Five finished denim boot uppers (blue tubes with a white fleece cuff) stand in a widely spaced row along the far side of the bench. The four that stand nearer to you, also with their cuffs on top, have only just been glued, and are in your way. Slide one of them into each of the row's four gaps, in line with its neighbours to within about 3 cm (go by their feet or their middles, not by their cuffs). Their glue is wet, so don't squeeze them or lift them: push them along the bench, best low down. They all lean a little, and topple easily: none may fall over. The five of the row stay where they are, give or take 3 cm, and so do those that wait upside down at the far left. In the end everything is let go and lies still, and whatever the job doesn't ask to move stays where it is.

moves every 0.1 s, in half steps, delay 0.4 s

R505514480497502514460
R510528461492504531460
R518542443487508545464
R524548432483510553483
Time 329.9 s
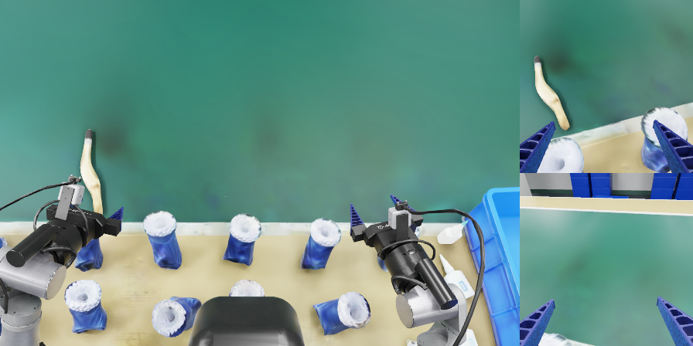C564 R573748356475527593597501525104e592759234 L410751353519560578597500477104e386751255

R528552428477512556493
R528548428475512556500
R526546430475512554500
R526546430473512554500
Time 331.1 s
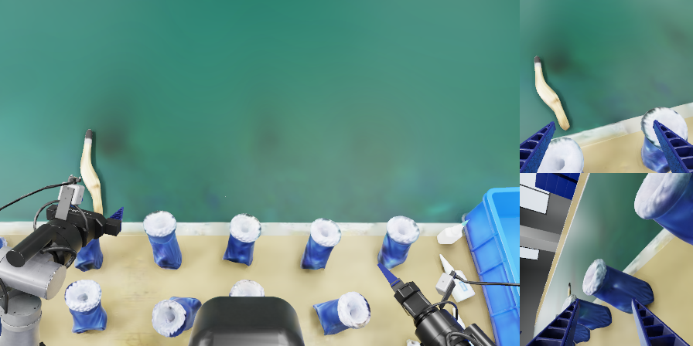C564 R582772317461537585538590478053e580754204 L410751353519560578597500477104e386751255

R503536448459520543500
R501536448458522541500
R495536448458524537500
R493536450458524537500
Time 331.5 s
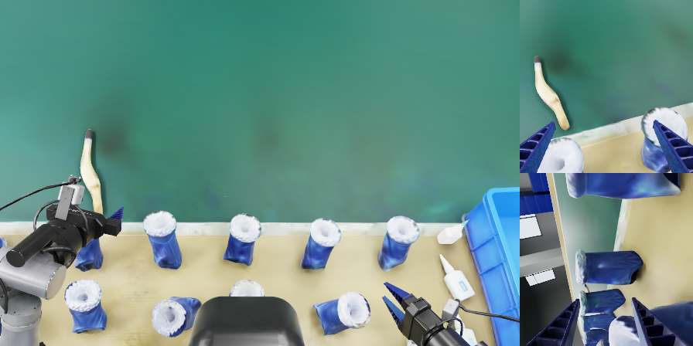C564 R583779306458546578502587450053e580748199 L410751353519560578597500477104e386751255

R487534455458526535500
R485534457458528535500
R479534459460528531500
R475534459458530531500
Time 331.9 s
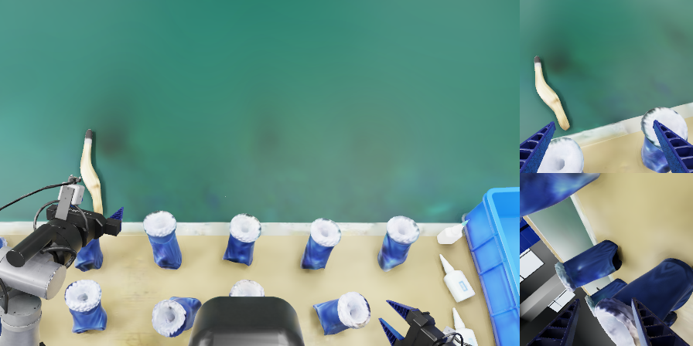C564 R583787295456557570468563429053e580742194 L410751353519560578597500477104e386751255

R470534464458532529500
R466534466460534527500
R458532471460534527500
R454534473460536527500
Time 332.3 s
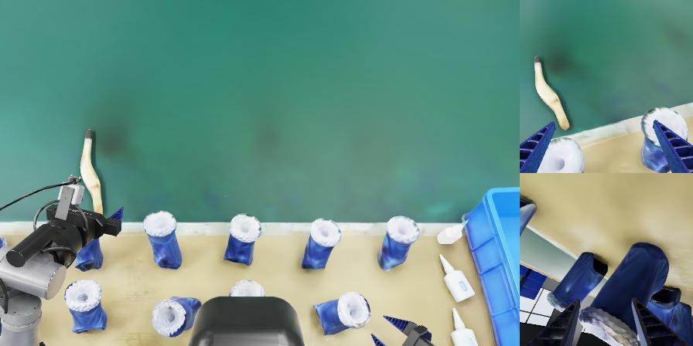C564 R579794287456566560439527426053e580736189 L410751353519560578597500477104e386751255

R449534479463538522500
R447532483463538520500
R443528493467538520500
R446528499471536518500
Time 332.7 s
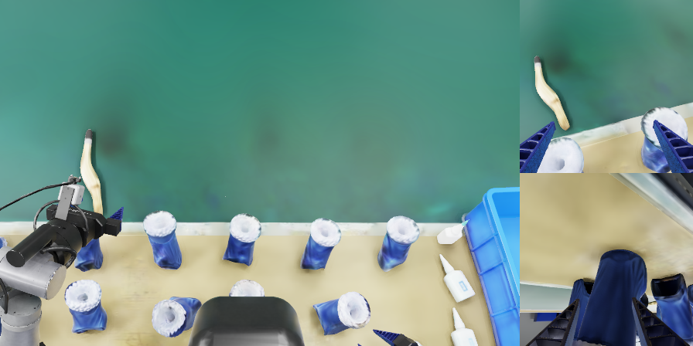C564 R572801281457575551418491443053e578731186 L410751353519560578597500477104e386751255

R450524503477532513500
R454520509481528511500
R463514510487522509500
R473510510490516507500
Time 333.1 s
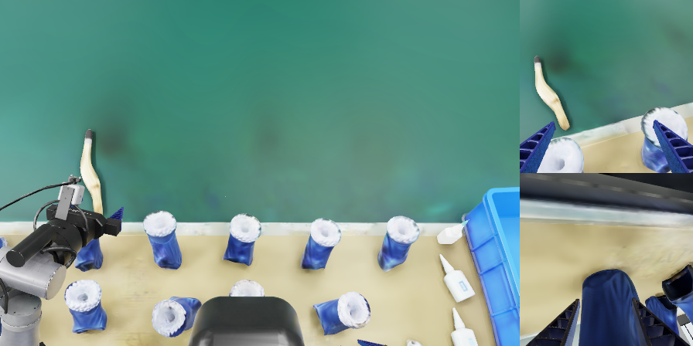C564 R562808278460581543409467476053e576730185 L410751353519560578597500477104e386751255

R484504505496508504500
R492500504
hold
hold
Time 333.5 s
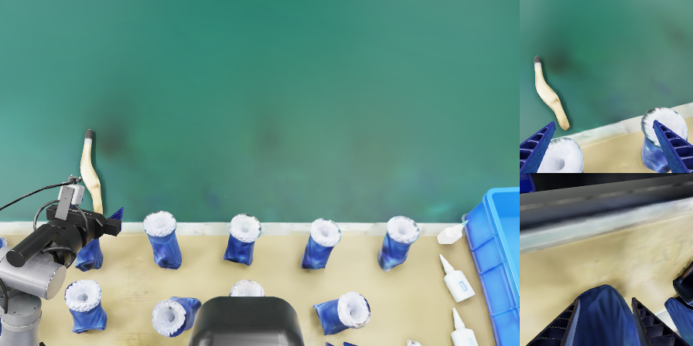C564 R555812280462584540408460496053e573734185 L410751353519560578597500477104e386751255

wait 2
R501500510
R501500522
R502500534
R503500542
R501500546500502498500
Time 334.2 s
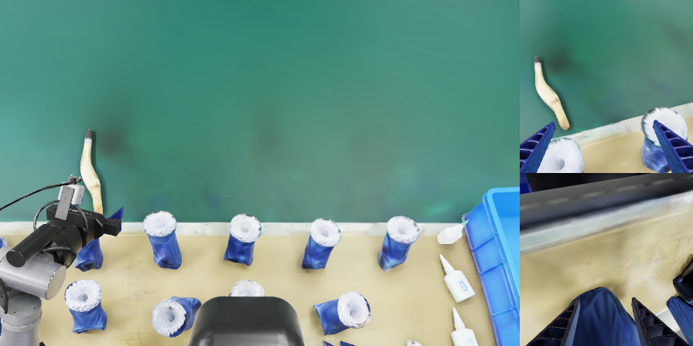C564 R554812281462583540409459498053e572737186 L410751353519560578597500477104e386751255

R501500544500506496500
R498500540504516494500
R498500534505526492500
R502500540503528488500
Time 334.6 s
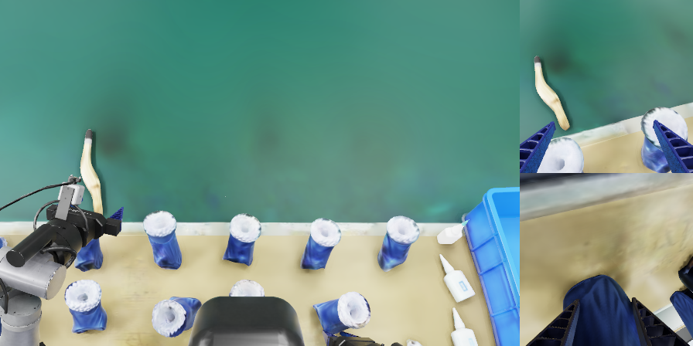C564 R554812288462584540409459499053e574742190 L410751353519560578597500477104e386751255

R509500552503526486500
R516498563505520486500e495544544
R522498567503516486500e521542555
R512500539501506490500
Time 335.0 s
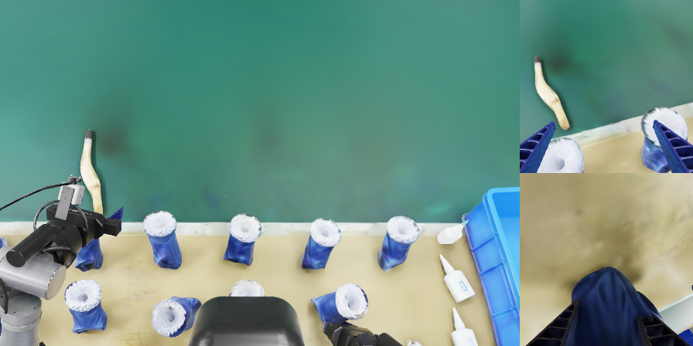C564 R556814297477586546407467515053e568751195 L410751353519560578597500477104e386751255

R514500539501504492500
R529506552499506488500e530528558
R519502541501504492500e537514544
R518502539499496490500
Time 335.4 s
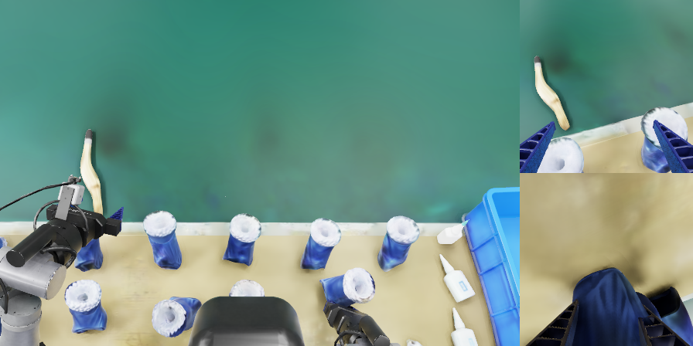C564 R560813309491586551406476525053e566760204 L410751353519560578597500477104e386751255

R529504552499494488500
R523500541501496492500
R520502535500492492500
R521502541500488492500
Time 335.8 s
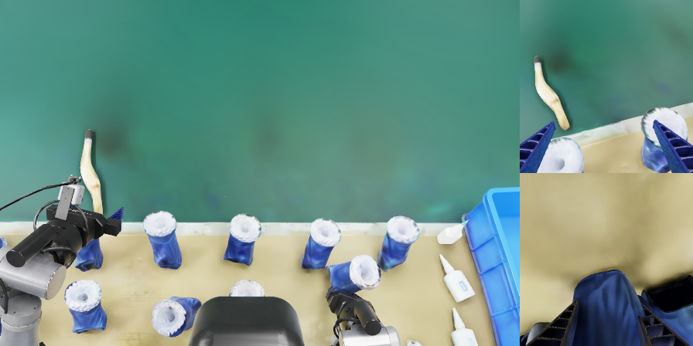C564 R564814316498586550406482528053e570763211 L410751353519560578597500477104e386751255

R521500543501490492500
R511500523502496496500
R505500520500500498500
R503500524500504498500
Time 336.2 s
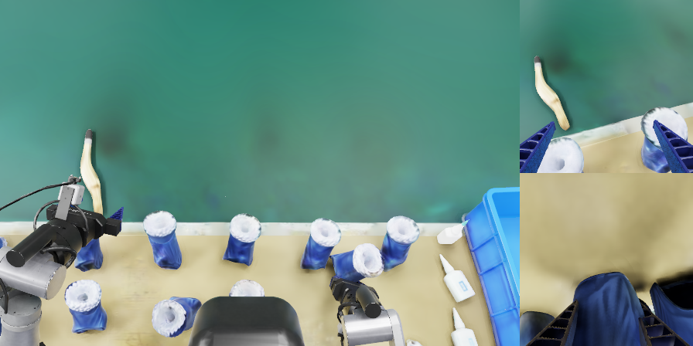C564 R568814325501586550403487523053e574766220 L410751353519560578597500477104e386751255

R503500524
R501502518500502500500
R503502514
R501502512500502498500
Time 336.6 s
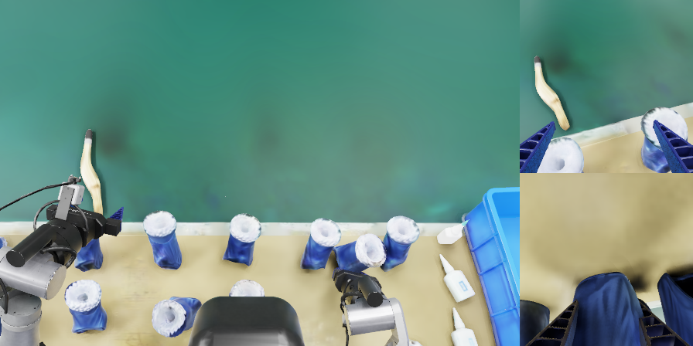C564 R571814331502586551403490521053e577766226 L410751353519560578597500477104e386751255

R501502512
R499500512500502500500
R501500510
R500502506
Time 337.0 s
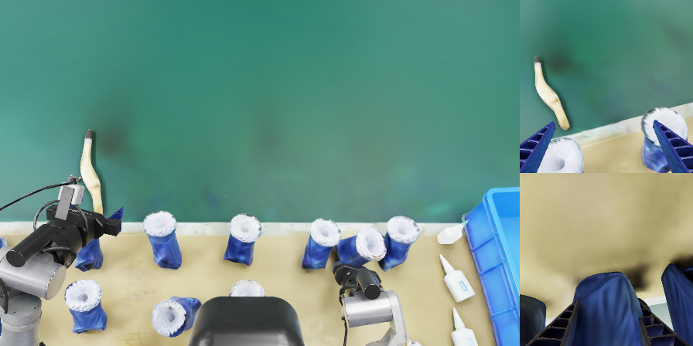C564 R571814335504586551403491522053e576768230 L410751353519560578597500477104e386751255

hold
hold
hold
hold
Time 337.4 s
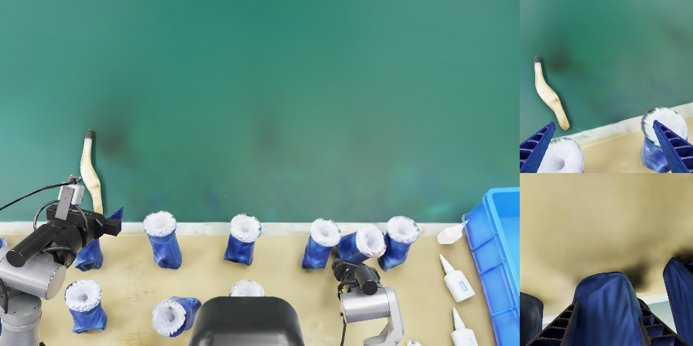C564 R571814337505586551403491523053e576768232 L410751353519560578597500477104e386751255

R495498476500502498512 L497506478501494486460
R489496455500502498512 L495512454500486472460
R492498430496496504525 L488514431499480458464
R503496418494494506519 L485512415499476450483
R522492433494494504510 L480512409495472448494
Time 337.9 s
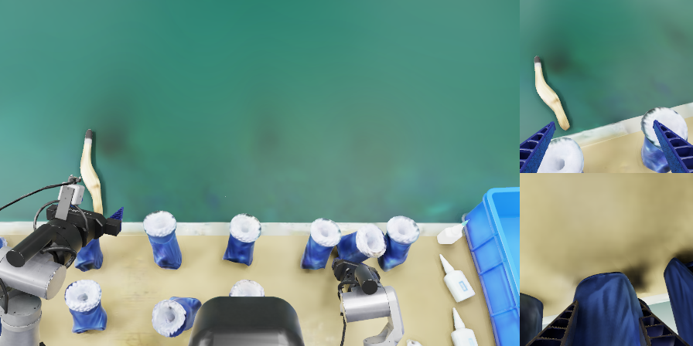C564 R571814336505586551403492524056e576768231 L410751353519560578597498478097e387752254

R527488452495494508500 L482510409491474448500e541520411
R528480472496498506500 L480508411487474449500e531506416
R525476482498500502500e511486487 L481508413485472449500
R512484493e502496494 L483508417483472449500
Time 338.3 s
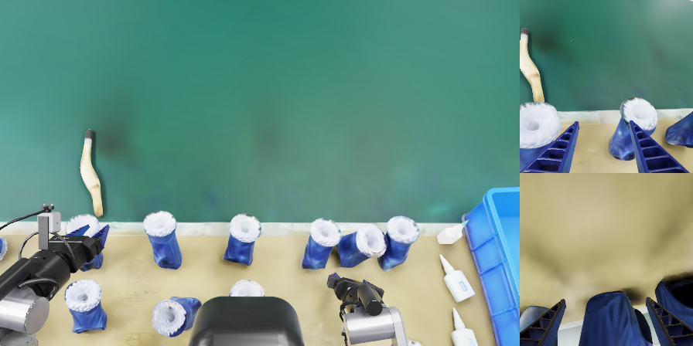C564 R570814321500587548403489521083e577764219 L408754335527553581592461494054e396761237

R506494498 L483508421481474451500
L481510427477474451500e517476425
L482510429475472451500e515466421
L482516431473470454500
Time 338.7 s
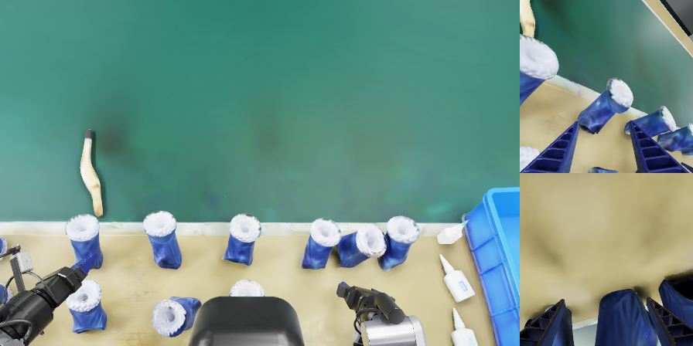C564 R575810317497588547403486520083e581760215 L406756317533549581568429516054e403762221

L484518435473470456500
L484520441471472456500
L483522445469470456500e510454439
L481528449469470458500e510450439
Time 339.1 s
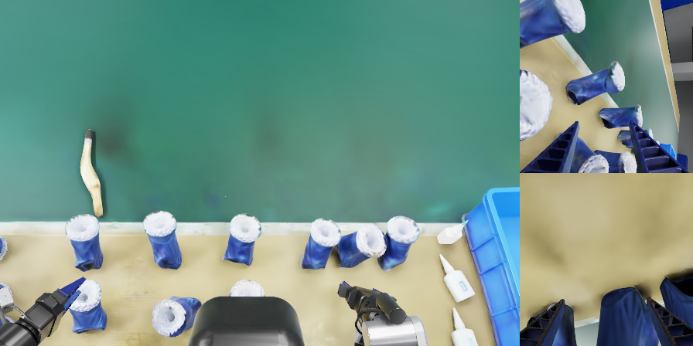C564 R575810317497588547403486520083e581760215 L403758302535551578533415541054e407758207

L481538449465470460500
L481542457466468462500
L482546461466468462500
L476556467466466464500
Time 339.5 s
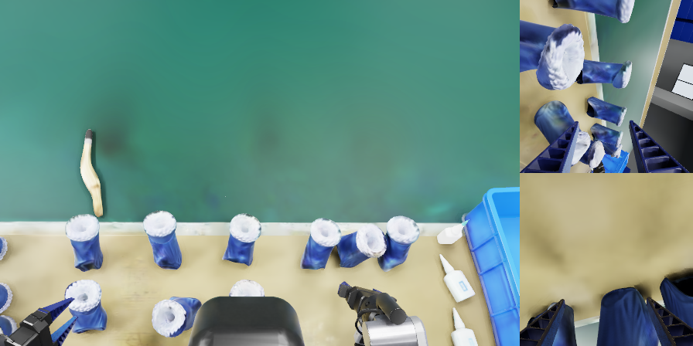C564 R575810317497588547403486520083e581760215 L401761292536555575498420560054e411753198

L474564472464464466500e495472480
L473576480464464466500e489478489
L469588484464464468500
L470600496464462472500
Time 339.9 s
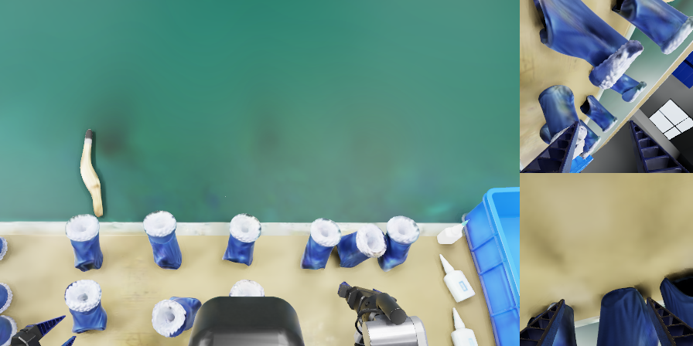C564 R575810317497588547403486520083e581760215 L395772283535564568457447573054e411747192

L470608506464462474500
L481600515471468478500
L487592519475472484500
L493570518483480489500
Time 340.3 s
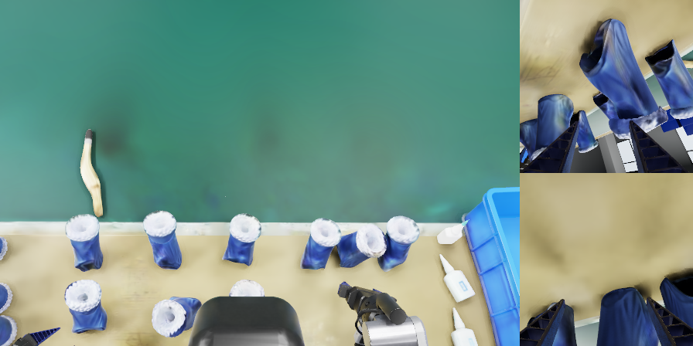C564 R575810317497588547403486520083e581760215 L390787280533573560431475568054e410745191

L499550518488486493500
L501526510494492496500
L502506504
hold
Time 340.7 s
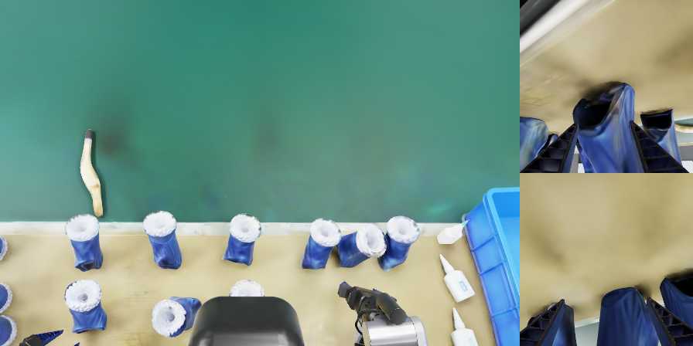C564 R575810317497588547403486520083e581760215 L385809283531580551414500551054e406749197

hold
hold
L507502510
L513504517500502500500
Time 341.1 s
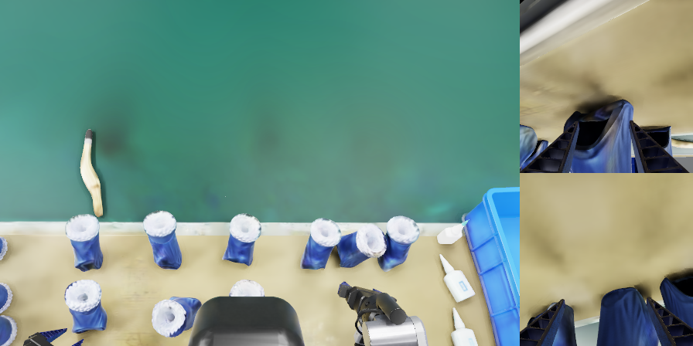C564 R575810317497588547403486520083e581760215 L385812284530581550412503548054e406750199

L522506527
L522506533
L529506540498500500500
L533506546
L539504554498498504500
L542502558498494506500
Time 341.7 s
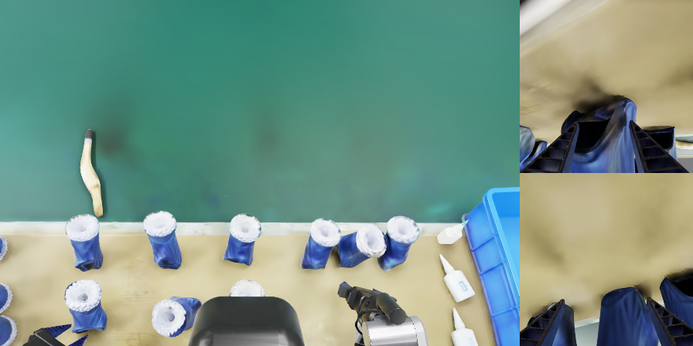C564 R575810317497588547403486520083e581760215 L387813288530581549413503548054e405752201

L546500561498494504500
L542500564498494504500
L540498566500492502500
L538498566500490502500
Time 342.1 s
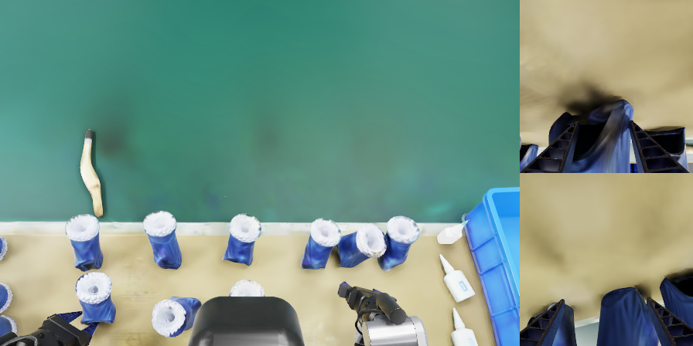C564 R575810317497588547403486520083e581760215 L393815297527583548411503545054e405755205

L536498566502490500500
L536496566502490500500
L528498560500492500500
L525496555502494498500
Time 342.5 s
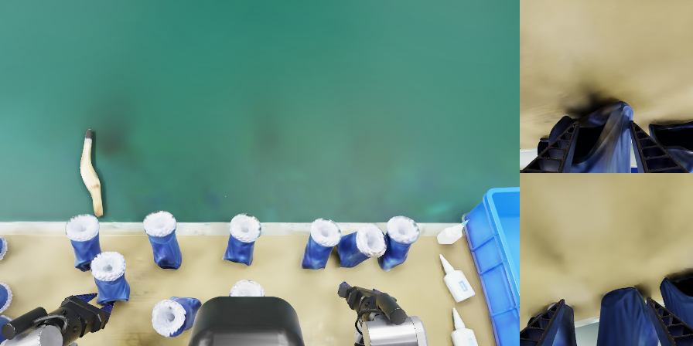C564 R575810317497588547403486520083e581760215 L401815311520585549407501537054e407761213

L517500543502494498500
L511500521
L509500517500498500500
L507502520
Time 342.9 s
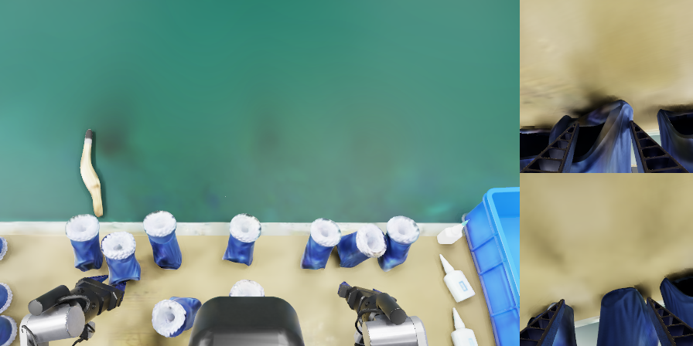C564 R575810317497588547403486520083e581760215 L407815324517584551405501530054e408766222

L509500521500498500500
L505502516
L507502514500498498500
L505502512
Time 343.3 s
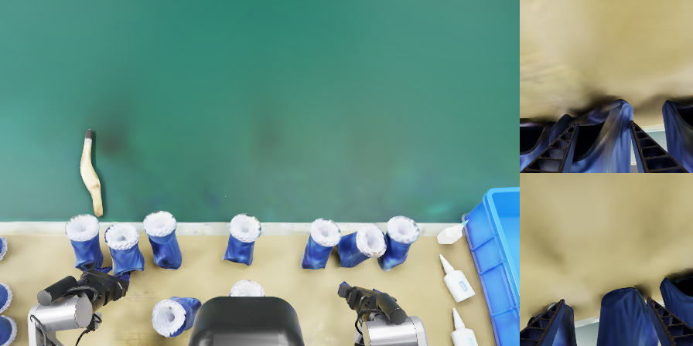C564 R575810317497588547403486520083e581760215 L408815328516584552404501529054e409768226

L505500510
L505500510
L505502510500498500500
L504502508
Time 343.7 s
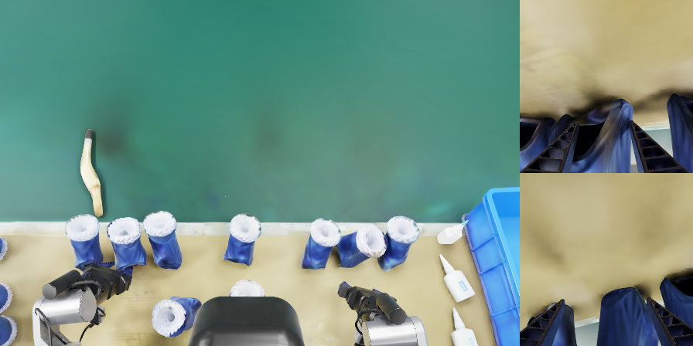C564 R575810317497588547403486520083e581760215 L409815332516584552404501527054e410769230

L504500504
Le492496499
Le492496497
hold
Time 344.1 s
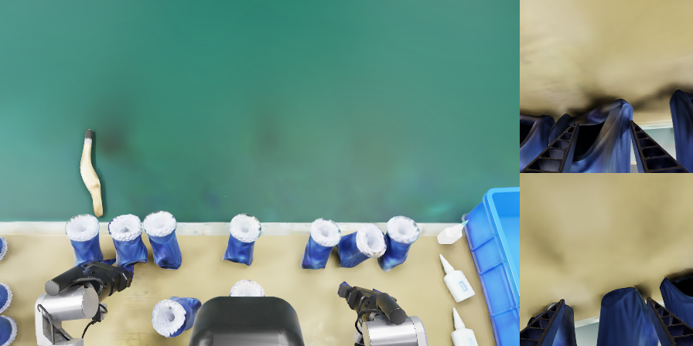C564 R575810317497588547403486520083e581760215 L410815334515584552403501526054e410769231

hold
hold
L492498470500500500512
L484496441500500500512
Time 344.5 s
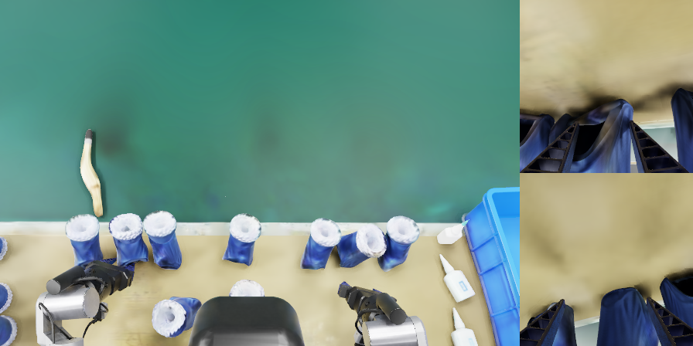C564 R575810317497588547403486520083e581760215 L410815334515584552403502526054e409769231

L483492451505510522507
L492488472513520543500
L508486473517528549488
L512488463519530549488
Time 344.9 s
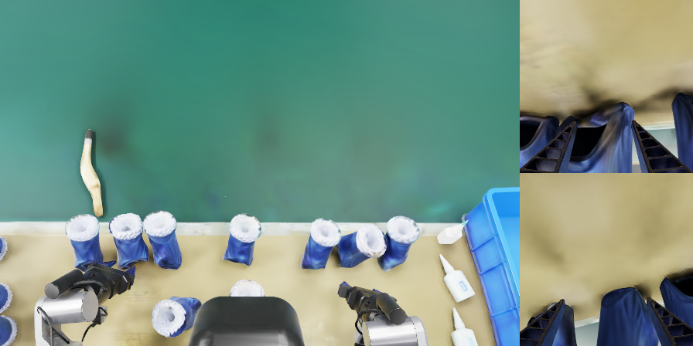C564 R575810317497588547403486520083e581760215 L409815328516584552404502526065e410768226

L516492443522528539493
L523496424524526529500
L524502410519520511500
L532502406516516493500e478384407
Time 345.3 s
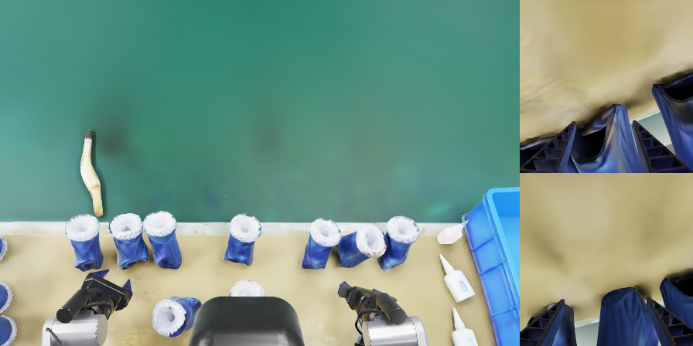C564 R575810317497588547403486520083e581760215 L407812322496579561416464541055e414762211

L540500399506514476500
L551502393496512462500
L562500406481508457500
L571500417469504452500
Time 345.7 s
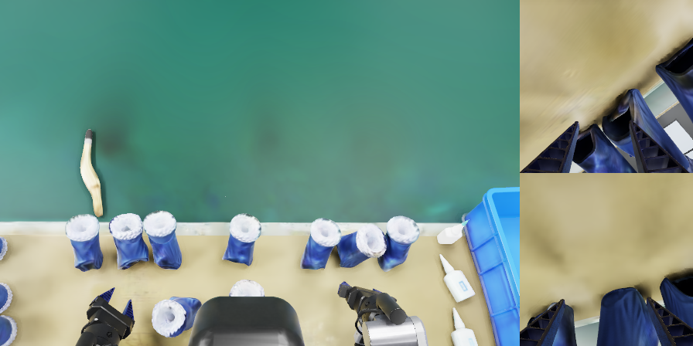C564 R575810317497588547403486520083e581760215 L413810308499568573427449546054e416749192

L579496451463500456500
L582504467458500463500
L572502496466498472500
L560510504471498482500e526578506
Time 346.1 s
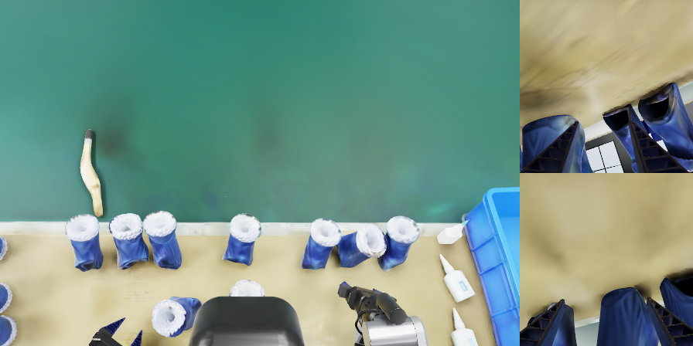C564 R575810317497588547403486520083e581760215 L424810289523569569419475553054e399724187

L547512513479498489500e525574510
L537512516486498495500
L522506507494500496500
L508498503
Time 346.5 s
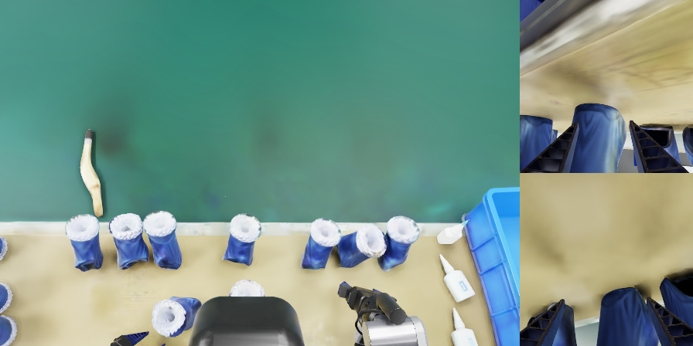C564 R575810317497588547403486520083e581760215 L440812282541578547416512554054e396725191

hold
hold
hold
L505502510
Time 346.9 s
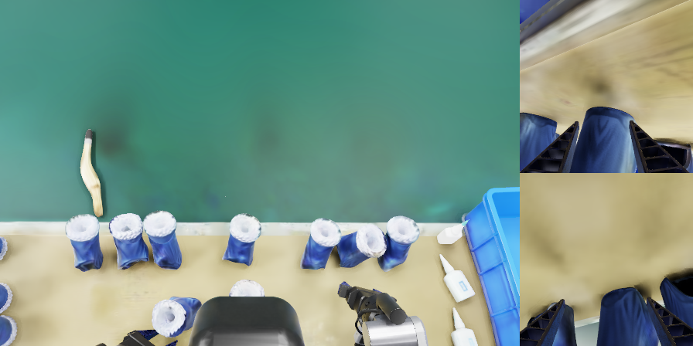C564 R575810317497588547403486520083e581760215 L447813284544580541417520552054e399736193

L511502519
L518500531
L522498537
L527498546500496502500
L529500552500492502500
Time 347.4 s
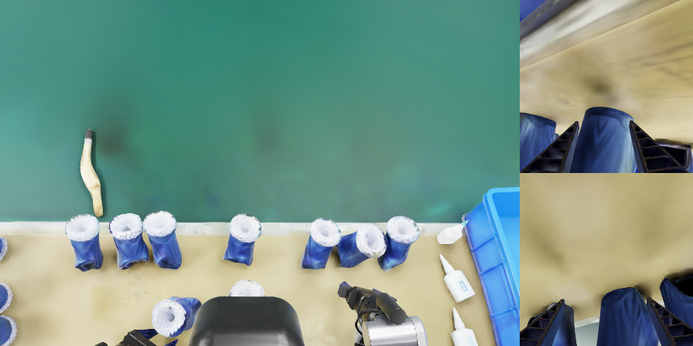C564 R575810317497588547403486520083e581760215 L447814285544580540416520551054e399738194

L536496562502488502500
L534498566502482504500
L525494541502490500500
L523494541502492502500
